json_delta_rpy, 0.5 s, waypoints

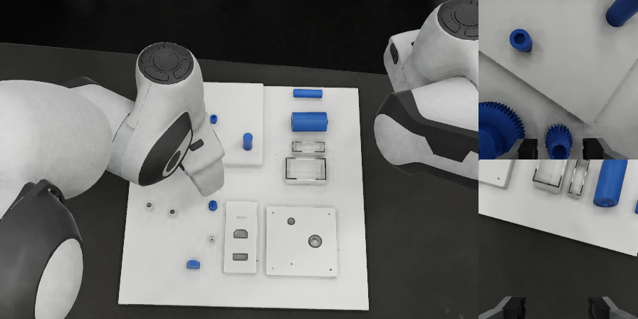R 600 -256 97, -1 1 -100, 96 29 -1, 49. L 560 99 31, -1 1 -100, -81 -59 1, 35. Camera 147 -15 1021, 38 2 -92, 5 -100 0

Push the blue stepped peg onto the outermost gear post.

{"right": {"position": {"x": -0.2, "y": 0.0, "z": 0.2}, "grip": 0.65}, "left": {"position": {"x": 0.9, "y": -1.0, "z": -1.2}, "rotation": {"roll": -0.4, "pitch": -0.7, "yaw": 0.0}, "grip": 0.46}}
